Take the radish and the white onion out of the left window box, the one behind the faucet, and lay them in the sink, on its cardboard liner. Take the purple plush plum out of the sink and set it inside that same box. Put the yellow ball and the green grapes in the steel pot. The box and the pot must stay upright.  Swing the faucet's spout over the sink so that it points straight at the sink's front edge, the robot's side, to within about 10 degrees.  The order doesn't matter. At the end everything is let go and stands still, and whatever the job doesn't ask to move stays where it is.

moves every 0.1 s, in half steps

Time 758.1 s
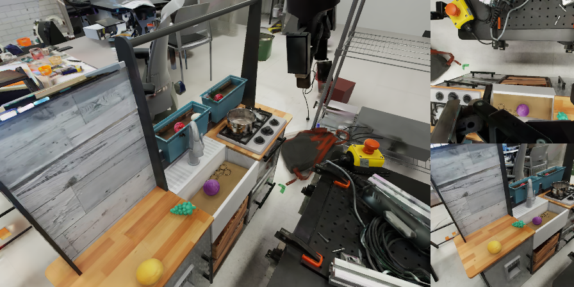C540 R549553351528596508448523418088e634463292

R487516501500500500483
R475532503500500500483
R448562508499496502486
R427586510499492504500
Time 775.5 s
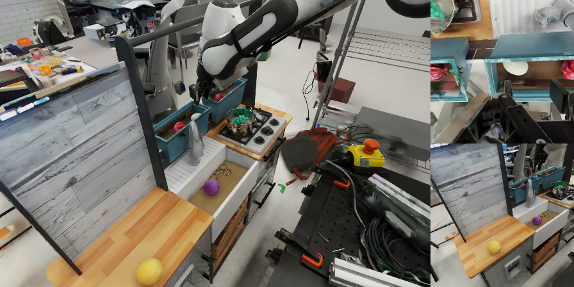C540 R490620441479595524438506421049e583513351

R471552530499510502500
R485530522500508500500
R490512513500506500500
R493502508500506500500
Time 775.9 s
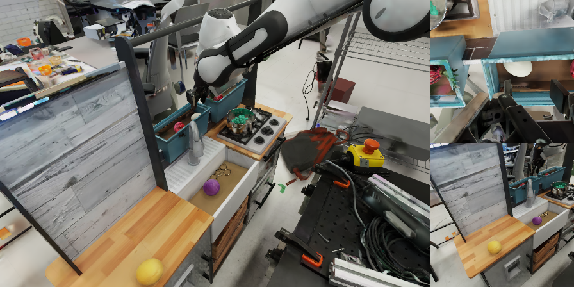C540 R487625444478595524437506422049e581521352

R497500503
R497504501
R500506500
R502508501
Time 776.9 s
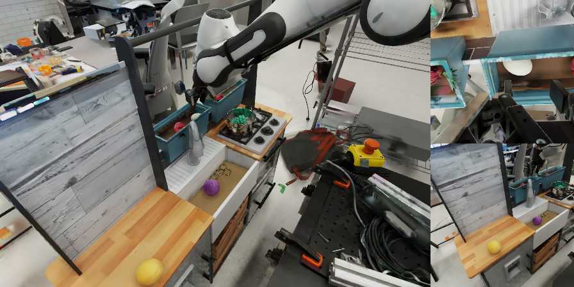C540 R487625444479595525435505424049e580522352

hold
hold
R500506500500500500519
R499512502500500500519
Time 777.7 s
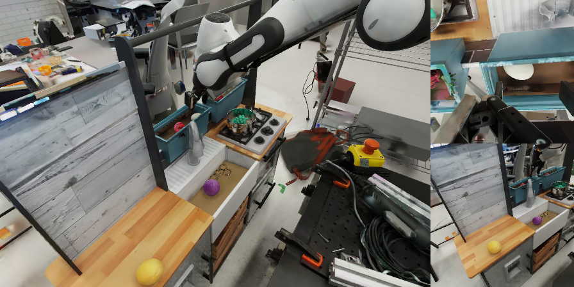C540 R487628444480595524435506424068e580525353

R497520507
R497520507497496501500
R497514507
R495514507
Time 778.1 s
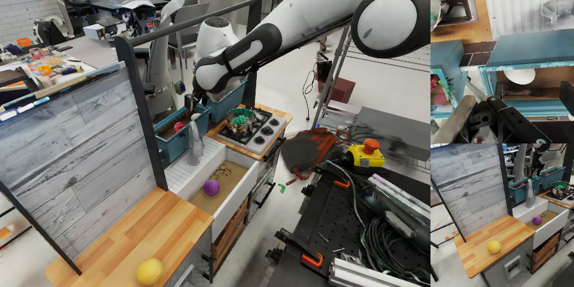C540 R486631445480595524435506424068e579527353

R495514509497496503500
R495516509497496503500
R495518509497494503500
R493518508497494503500
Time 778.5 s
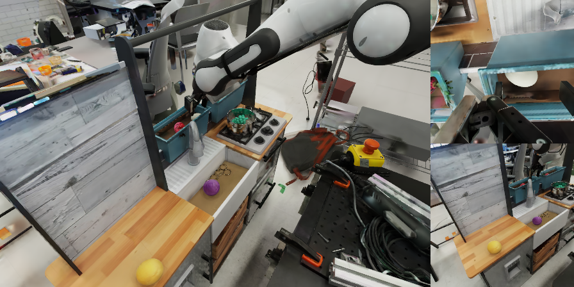C540 R486633446480595524435506424068e579530354

R491520507497494503500
R491518507497494503500
R491518507497494503500
R492518505497494503500
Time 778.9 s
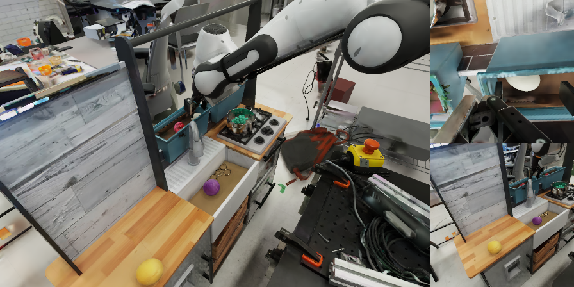C540 R486636447481595524435506424068e579534354

R492518505497494503500
R492514505497494503500
R492514505497492503500
R490514505499492504500
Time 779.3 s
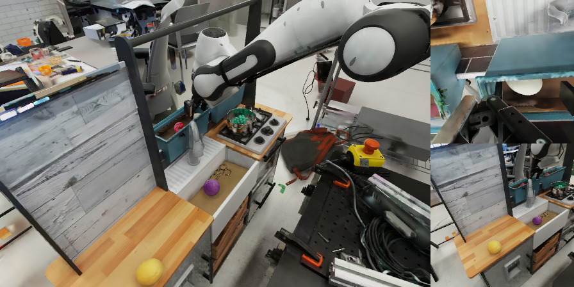C540 R485638447481595524435506424068e578538354

R490516505498494506500
R490518505498494506500
R489518506497494503500
R489518506497494503500
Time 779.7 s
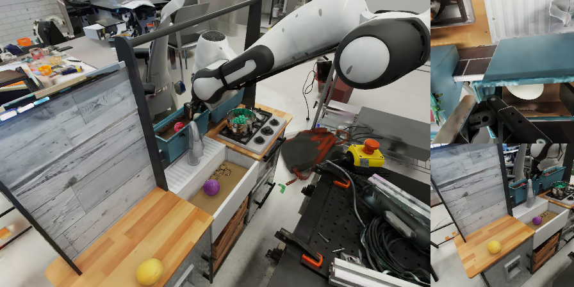C540 R485641448481595523435505424068e578541354

R488518508499494504500
R489514506499494504500
R492508503499494504500
R493504502499494504500
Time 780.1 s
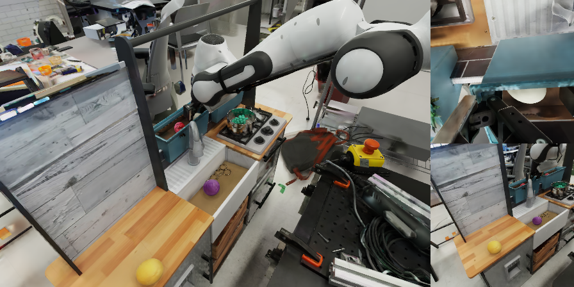C540 R484643448480595524435505424068e578545354

R494500500497494503500
R494498500497494503500
R496498500497494503500
R496500500497494503500
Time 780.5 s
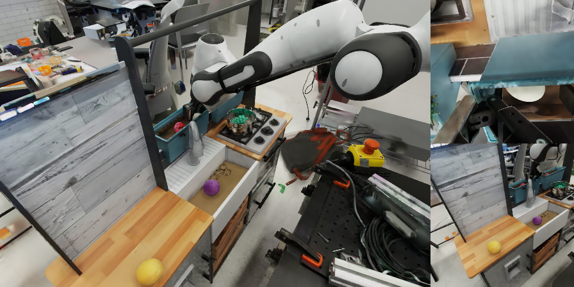C540 R483643448480595523436505423068e578546354

hold
hold
hold
hold
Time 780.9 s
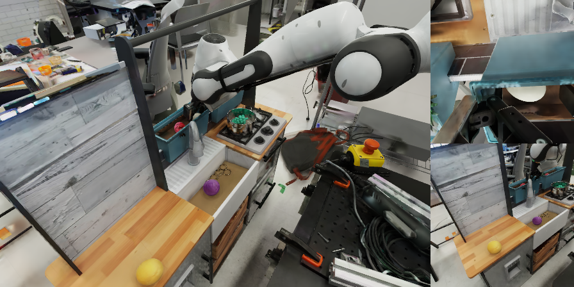C540 R483643449479595522437504422068e578547355

hold
hold
hold
hold
R501498498500500500460
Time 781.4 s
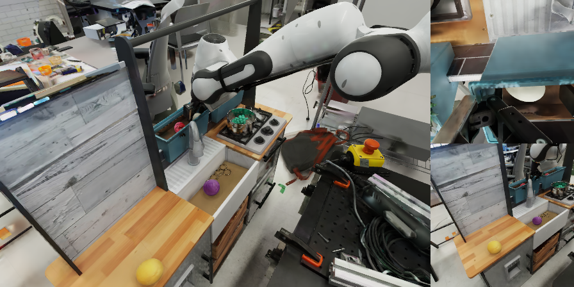C540 R483643449478595522437503422068e578547355

R501498498500500500460
R501498498500500500460
R501498498500500500460
R501498498500500500460
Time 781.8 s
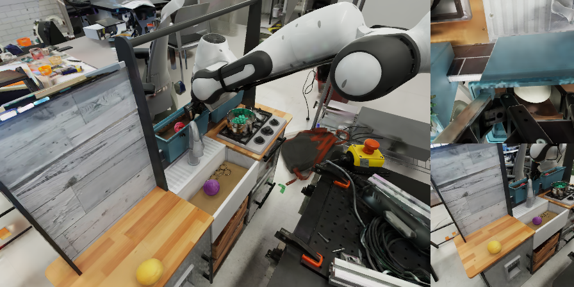C540 R483643449478595522437503422045e578547355

R501498498500500500460
R498478499504500506460
R496460499509500510490
R498430493510500513490
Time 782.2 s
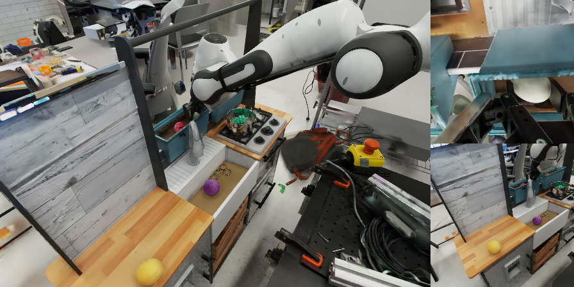C540 R481641450475594525437503422045e579544355

R508408486509500514490
R530404467505502508490
R552412449
R573438428494500498490
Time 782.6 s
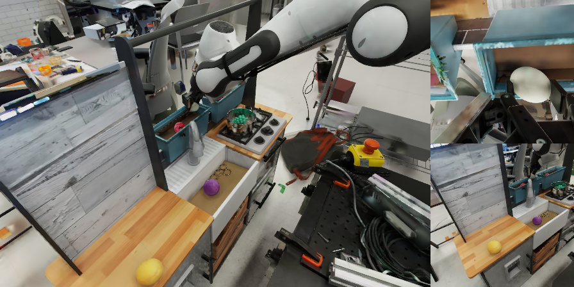C540 R481629448470591528438504422045e580530355

R589460414491500495490
R585478419491500495490
R588500418491500495490
R587516420491498495490
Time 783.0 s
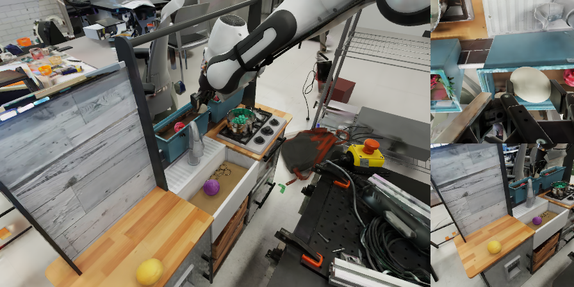C540 R491627439472593524438502421045e584515353

R583524425493498495490
R578536432493496495490
R573546438494496493490
R571554444494496493490
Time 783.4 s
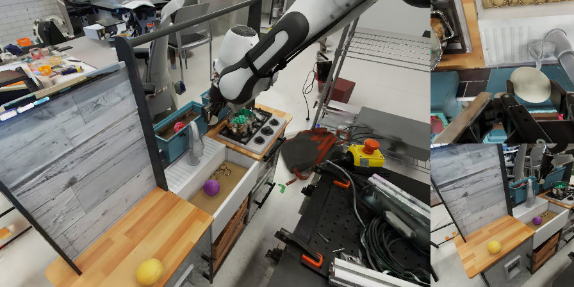C540 R500635430475595520439501421045e587510352

R555538459495496496490
R548542465497496497490
R546548469497496497490
R546562469495496496490
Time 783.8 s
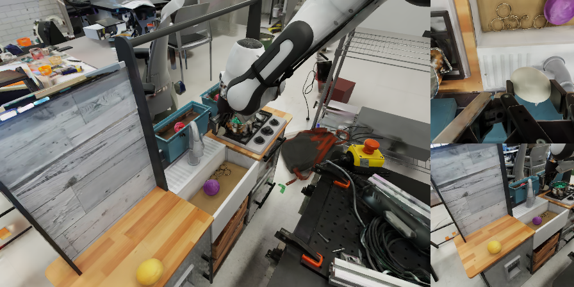C540 R507643425478596516440500420045e588510353

R537552476
R533562481496496499490
R531570482496496499490
R533580481496496499490
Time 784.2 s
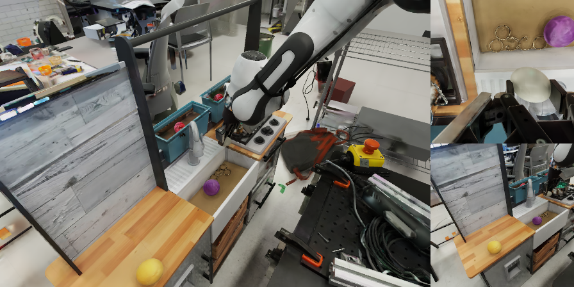C540 R513652420481598512442499419045e588513355

R527564487
R524570488498496499490
R524574488496494499490
R524582488497494497490
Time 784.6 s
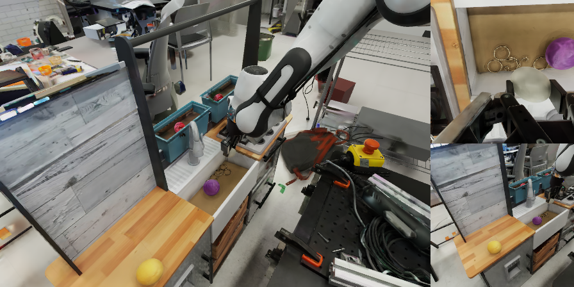C540 R518663417484598508443497418045e587519357

R517566496
R512574502498496499490
R509580504498496499490
R510592506498496499490
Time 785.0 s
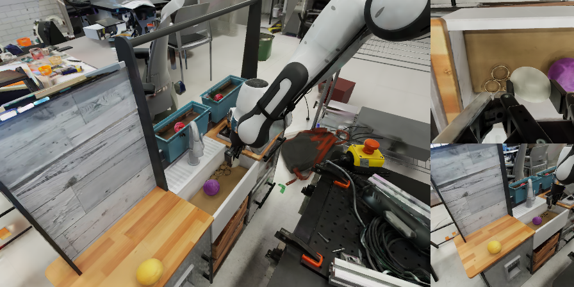C540 R521672414486599505444496417045e587524359

R506576507
R501576509
R495570513502498501490
R492566516
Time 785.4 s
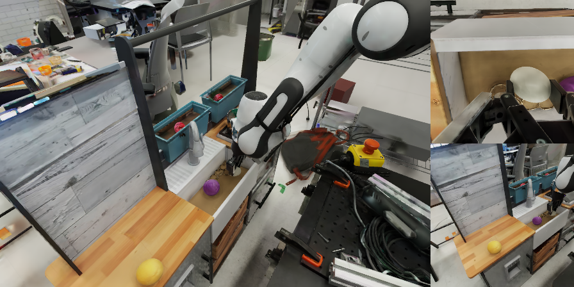C540 R523683412487599503444495417045e586532360

R492562516
R492554516504496501490
R492546516
R490538515
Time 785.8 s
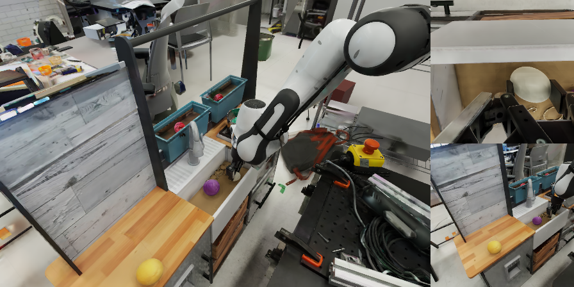C540 R523691413487599502445495417045e586540361

R490532515
R490530515
R490528513
R491528512
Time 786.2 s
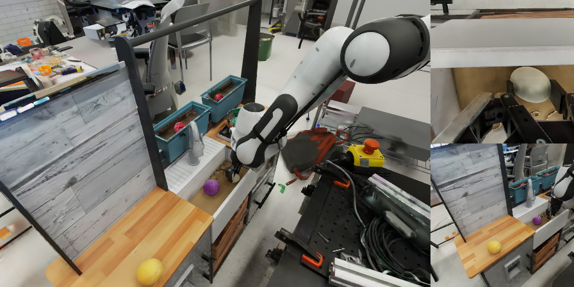C540 R522694413487599502445495417045e586544361

R491526512
R492520510
R494514510
R495510509
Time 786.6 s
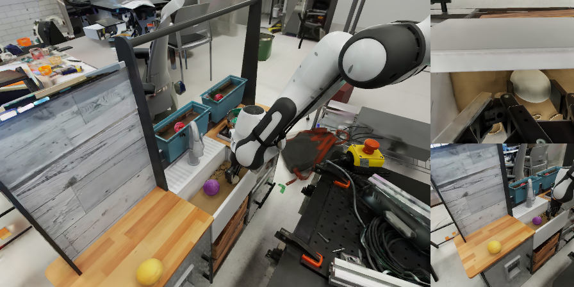C540 R522696413486599502445495417045e586546361

R495508509
R495506509
R497506507
R499506504
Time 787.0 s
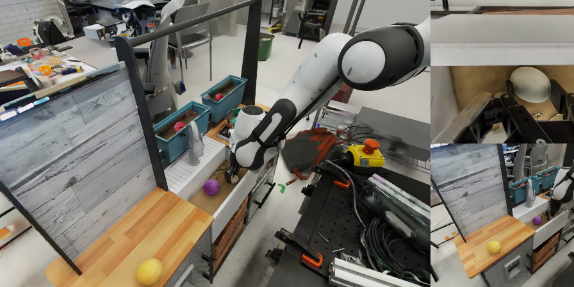C540 R521696414486599503446496416045e586547361

R499504502
hold
hold
hold
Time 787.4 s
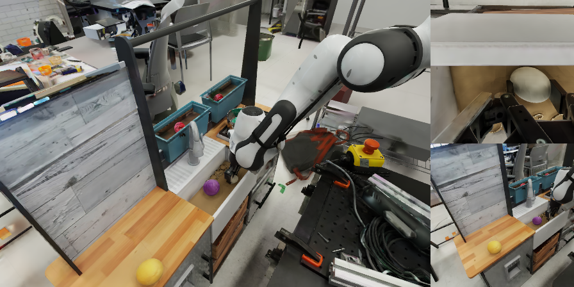C540 R521697414486599504446496416045e586548361

hold
hold
hold
R502498501500502500540
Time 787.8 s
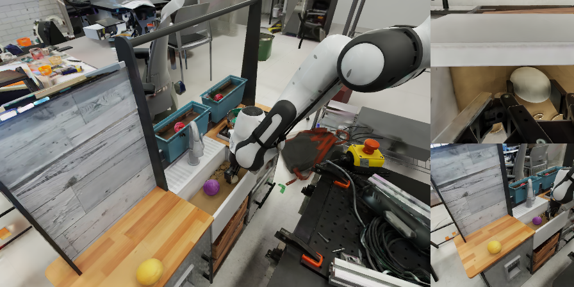C540 R521697414486599504446496416045e586548361

R502498501500500500540
R502498501500500500540
R502498501500500500536
R502498501500500500526
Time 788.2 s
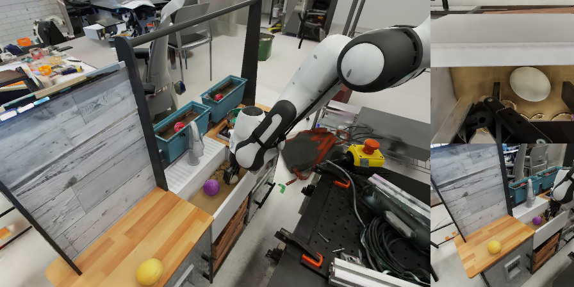C540 R521697414486599504445496416077e586548361

R502498501500500500516
R502498501500500500506
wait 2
R501480496
R500462494
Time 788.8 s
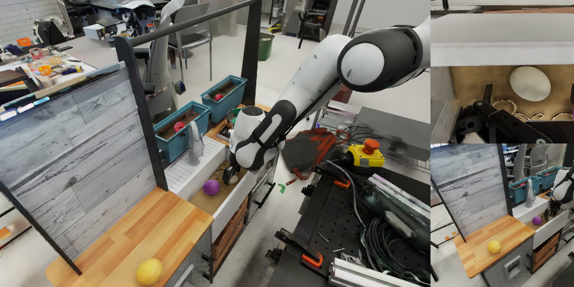C540 R521696415486599504445496416088e586547361

R486438482501494503500
R474418466500490504500
R450410442502482507500
R432410422503478510500
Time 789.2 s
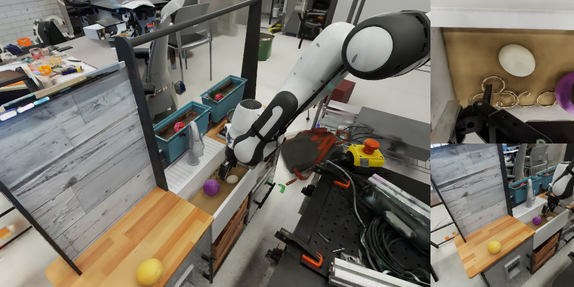C540 R515687413482598505449495414088e585541360

R429426417503478510500
R437444420503480508500
R457462438501486503500
R476476456502490501500
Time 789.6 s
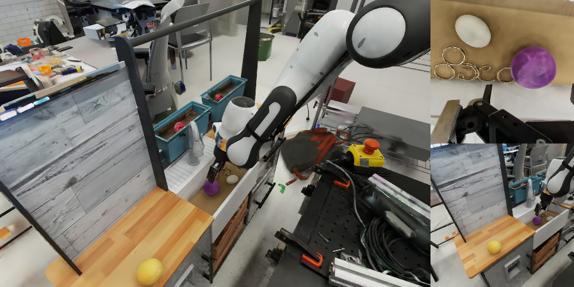C540 R504680404478597505456495410088e582535357

R492484476
R503488486
R510490491
R512490492
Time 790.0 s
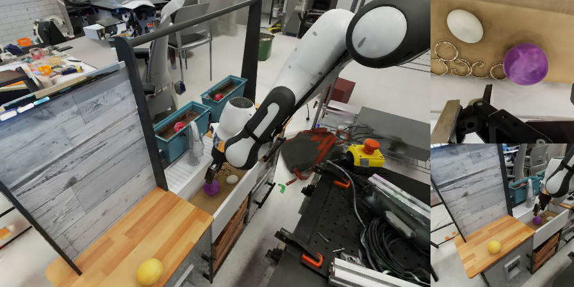C540 R502679402477597505458495409088e581534356

R512490492
R509492493
R507492494
R503494497
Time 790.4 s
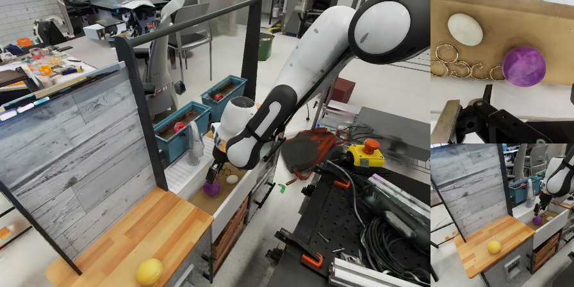C540 R503678401478597505458495409088e581532356

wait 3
R497504501
R497504501
R497504501
R497504501
R497504501
R497504501
R497504501
R497504501
R497504503
R497504503
R497502503
R497502503
R497502501
R497502503
R492528503
